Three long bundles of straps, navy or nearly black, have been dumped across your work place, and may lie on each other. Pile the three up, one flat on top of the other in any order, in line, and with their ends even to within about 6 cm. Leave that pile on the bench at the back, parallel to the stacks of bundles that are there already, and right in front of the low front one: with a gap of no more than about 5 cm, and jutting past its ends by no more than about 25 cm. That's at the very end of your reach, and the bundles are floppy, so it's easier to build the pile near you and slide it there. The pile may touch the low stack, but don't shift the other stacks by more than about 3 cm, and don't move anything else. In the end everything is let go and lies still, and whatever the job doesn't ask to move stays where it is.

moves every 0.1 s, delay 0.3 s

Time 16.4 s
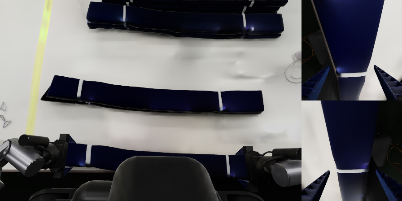C576 R592734236486599499501499400103e612634179 L415734248514599499504500600102e374632198

R500509500500500499500 L499509500
R500509500 L500509500500500501500
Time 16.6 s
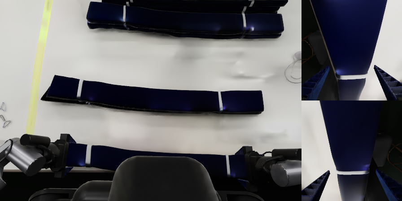C576 R592735236486599500501500400103e612635179 L415735248514599499504500600102e374633199

R499508501 L500509501
R500508501500500499500 L500509501
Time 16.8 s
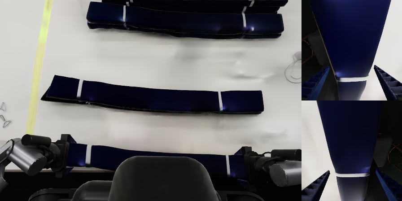C576 R592737236486599500501500400103e612636180 L415737248514599499504500600102e375634199

R500509501 L499509500500500501500
R499509500500500498500 L499509500500500502500
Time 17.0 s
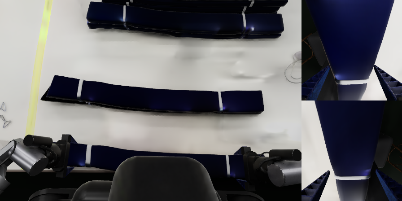C576 R592739236486599500501500400103e612637180 L415739248513599499504500600102e375636199

R499509500 L499509500
R498508500 L499508501
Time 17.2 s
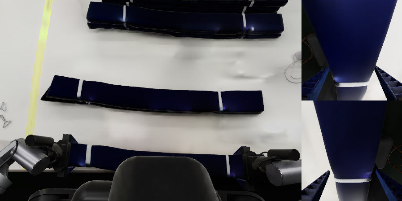C576 R592741236487599500501500400103e612638180 L415741248513599499504500600102e375638199

R499505501 L499505501
R500504501500500499500 L499505501500500501500
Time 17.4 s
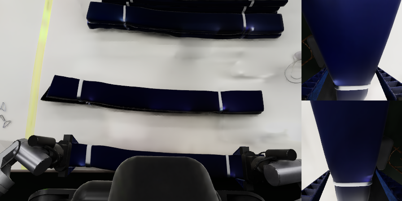C576 R592743236489599499501500400103e612639181 L415742248512599499504500600102e375639199

R500505501 L499506500
R499506500 L500506500
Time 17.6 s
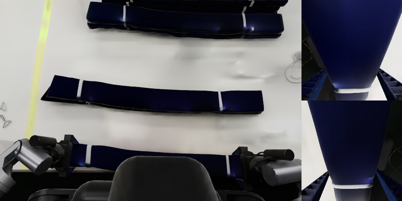C576 R592744236489599499501500400103e611640181 L415744248512599499504500600102e376641199

R500506500500500499500 L499506500500500501500
R500505500 L499506500
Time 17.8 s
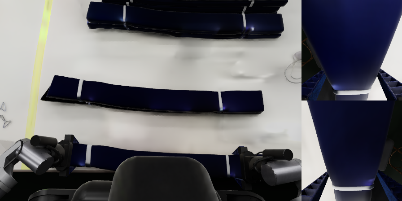C576 R592745236490599500501500400103e611641181 L415745248511599499504500600102e376642199

R499503500500500500460 L500503500500500501460
R500501501501500500460 L499501501500500501460
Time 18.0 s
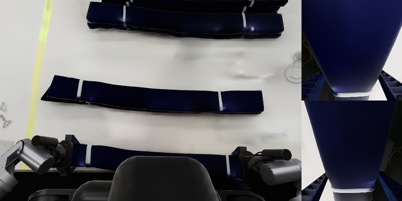C576 R592746236490600499501500400103e611642181 L415746248511599499504500600102e376643199

R500500500500500500460 L499500501500500501460
R500500500500501500460 L499500501500500500460
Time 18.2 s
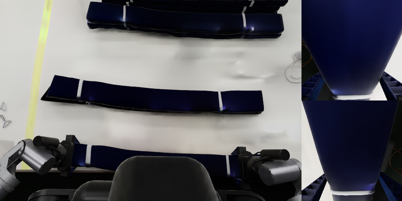C576 R592747236491600499501500400100e611643181 L415747248510599499504500600099e376644199

R500500500500500500460 L500500501500500500460
hold
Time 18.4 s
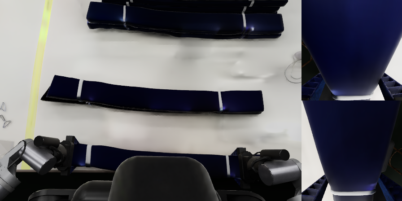C576 R592747236491600500501500400096e611643181 L415747248509600499505500600095e377644199

hold
hold
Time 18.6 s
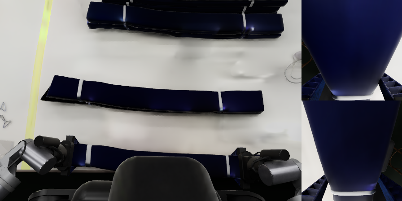C576 R592747236491600500501500400096e611643181 L415747248509600499505500600095e377644199

hold
R500496502 L499496502
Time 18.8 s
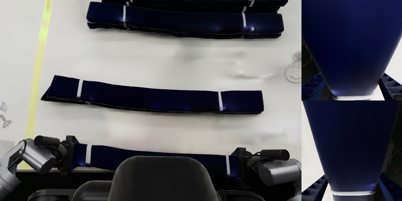C576 R592747236491600500501500400096e611643181 L415747248509600499504501600095e377644199

R500492504 L499492503
R501483510 L498483510
R502476514 L498477514
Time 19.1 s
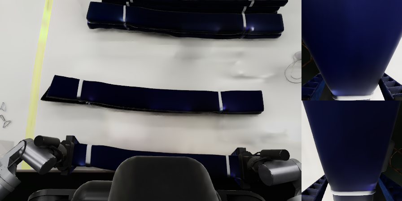C576 R592747236491600500501500400096e611643181 L415747248509600499504500600095e376644200

R503469524501500498490 L497470525501501502490
R504465530 L496465531
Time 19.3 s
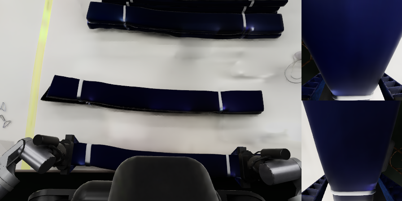C576 R592745237490600500501500400096e612642182 L415745249510600499504501600095e376643200

R504463539501499497490 L495463540501501502490
R504463542501500497490 L494464543501501503490
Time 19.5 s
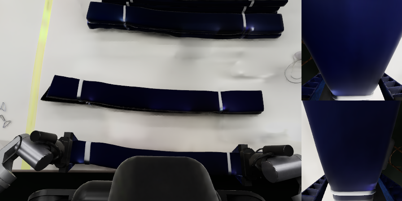C576 R591740240490599499501499400096e613640184 L415740252510599498504501600095e375640203

R504463545501500497490 L493464547501501503490e500502533
R505463545501500497490 L494464546501501503490e502504534
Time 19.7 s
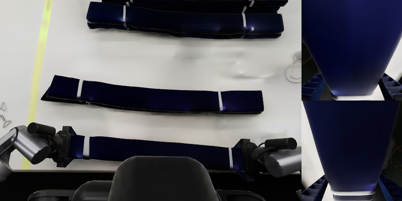C576 R591733246490600499500499400096e615638188 L416732258510600498505501600095e374638208

R505466546501499497490 L495467548
R504470546501500497490e504490544 L495470548501500503490
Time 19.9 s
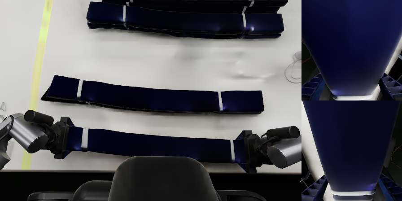C576 R591725254491600499500499400096e618635196 L415725267508600498506501600095e374637214

R504479543500500497490e501495541 L495479544
R504487539 L496487540
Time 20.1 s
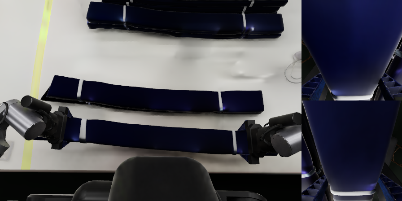C576 R591717265493600500501500400096e620632206 L415717278507600499507501600095e375638224

R504491535500501497490 L496492534500500502490
R504495535501501497490 L495495535
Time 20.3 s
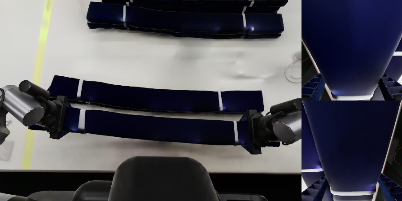C576 R591713272493600500501500400096e621631212 L415713285506600499507501600095e376639229

R503498537 L494498537500500503490e513499531
R503499538500500498490 L494499538e515496531
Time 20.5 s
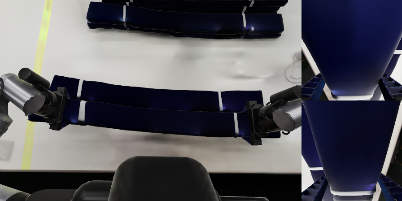C576 R591711279494600500501500400096e620632220 L415711292506600499507501600095e378641236

R503498524 L495499523
R503501523 L494502522
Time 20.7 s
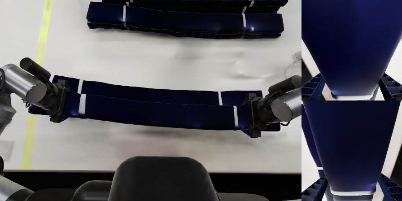C576 R591711286495600500500500400096e619635226 L415710299505600499508501600095e381643242

R504505529500501497490 L494505529500500502490
R503504532 L495504532
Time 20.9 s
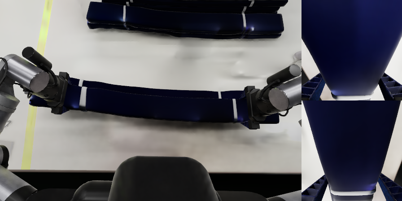C576 R591711293496600500501500400096e617638232 L415710306504600499508500600095e384642248

R503509525e488502523 L495510525500499502490e514497519
R504514519e490502517 L495516518e512497515
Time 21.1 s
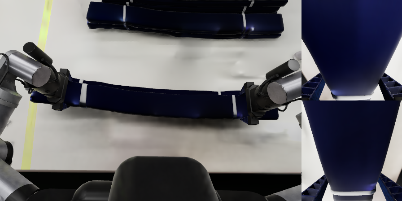C576 R591712298497600500501500400096e615640236 L415711311503600499509501600095e387643251

R504515514 L495516513
R503508509 L495508508
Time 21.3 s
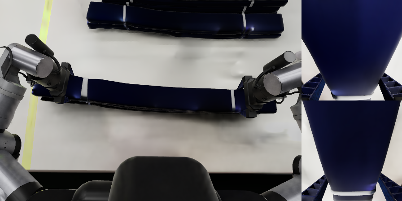C576 R591713304498600501500501400096e612642242 L415712317503600500509500600095e391644256

R502507504 L496508504
R502509503 L497510503
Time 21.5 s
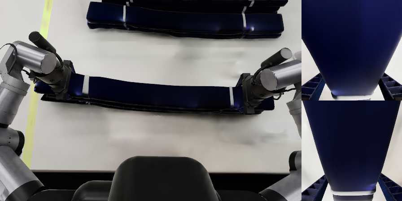C576 R591716307498600500500500400096e611643245 L415716320502600499509501600095e393643259

R502510501 L498511501
R501508501 L498509500
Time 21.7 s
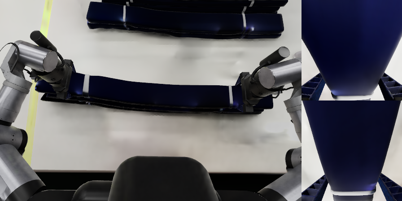C576 R591718309498600500500500400096e609644246 L414718322502600499508501600095e394644260

R501507500 L499508500500500501490
R501506500 L499507500
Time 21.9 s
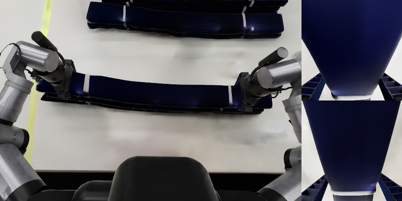C576 R591720309499600501500501400096e609645246 L414720322502600499508500600095e395645260

R501504500 L499504500
R500504500 L499504500
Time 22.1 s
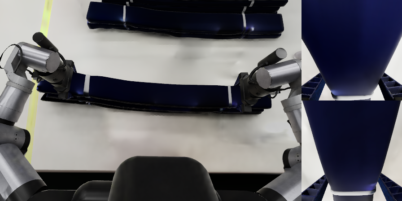C576 R591722310499600501500501400096e609645247 L414721322501600500508500600095e395646260

R500505500 L499506500
R500505500 L499506499
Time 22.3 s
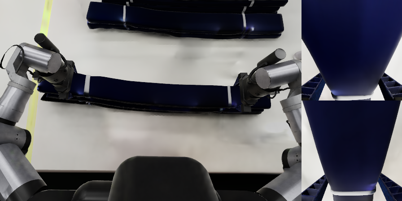C576 R592723310499600501500501400096e608646247 L414722322501600500508500600095e396646260

R500503499 L500503499
hold
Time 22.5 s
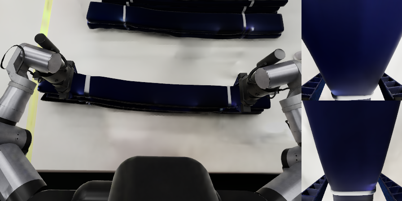C576 R592724310499600501500501400096e608646247 L414723323501600500508500600095e396646260

hold
hold
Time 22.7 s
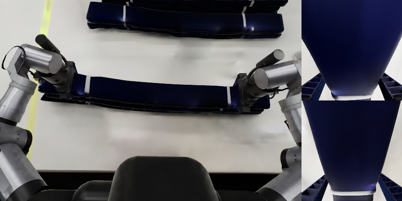C576 R592724310499600501500501400096e608647247 L414724323501600500508500600095e396647260

hold
R500499500500500499514 L500501499500500500514
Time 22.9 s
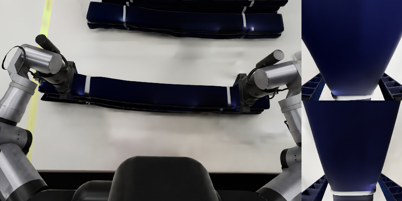C576 R592725310499600501500501400096e608647247 L414724323501600500508500600095e396647260

R500499500500500499509 L499501499500500500508
R500500500500500500508 L500501500500500500507
L500500500
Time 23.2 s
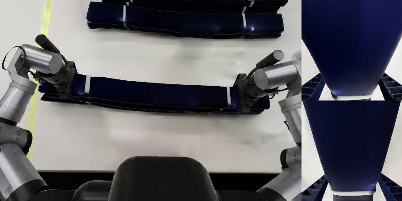C576 R592725310499600500500500400096e608647247 L414724323501600500508500600095e396647260

hold
hold
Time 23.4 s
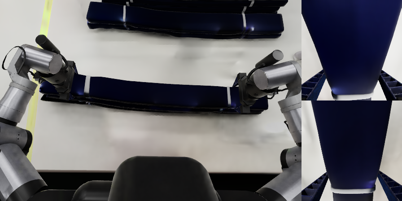C576 R592725310499600500500500400103e608647247 L414724322501600500508500600102e396647260

hold
R500495500 L500495500
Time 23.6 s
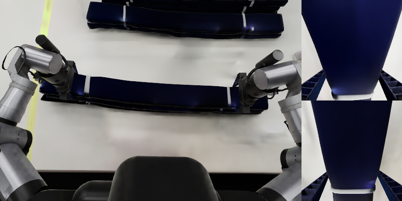C576 R592725310499600500500500400103e608647247 L414724322501600500508500600102e396647260

R500491500 L500491500
R500480501500499500500 L500481500
R499473500 L501473500500501500500
R498473496501496499500 L503472496501505500500
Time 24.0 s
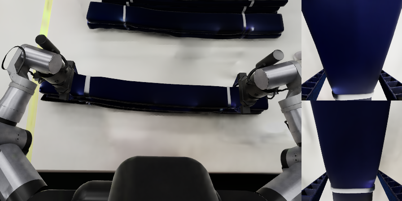C576 R592724309499600500500500400103e608646247 L414724322500600499508501600102e396646260

R496476491502492499500 L504476491502508500500
R493486484502488499500 L505486484503513501500
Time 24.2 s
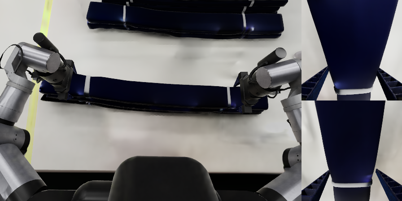C576 R591719309499600500500500400103e609645247 L413719322500600499508501600102e395645260

R492494479503485498500 L506493479503517501500
R490500475503483498500e513486479 L508499475503518501500e483489481
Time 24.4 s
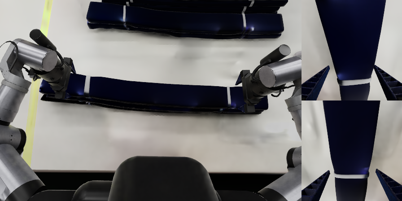C576 R591714308500600501504501400103e610642246 L414714321500600500512500599102e393642259

R490501474503483499500e512484479 L508500475503518501500e483488480
R490502473502483498500 L508502473502519501500
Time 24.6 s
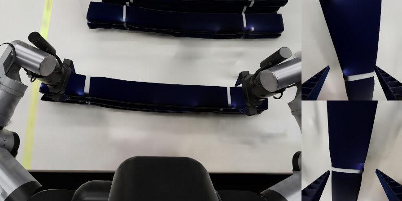C576 R589711305500600503513503401103e612640243 L415711318500600503522498597102e390640256

R490502473503482498500 L508502474503519501500
R490501475503482499500 L508501474503519501500
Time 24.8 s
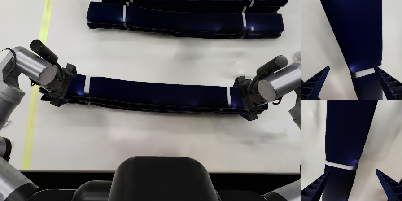C576 R587711301501600506525505403103e615637239 L416711313499600505535495594102e386639252

R490502474503483498500 L508501474503519501500
R489501474503483498500 L507501475503519501500
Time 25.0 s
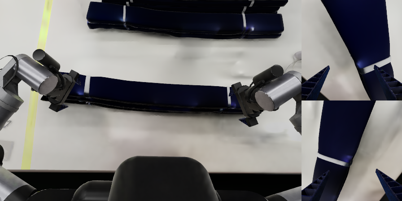C576 R584711294501600509540508409103e617633233 L418711306500600508550493586102e382636247

R489502474503482498500 L507501475504519501500
R490505479504483498500 L508504479505518502500
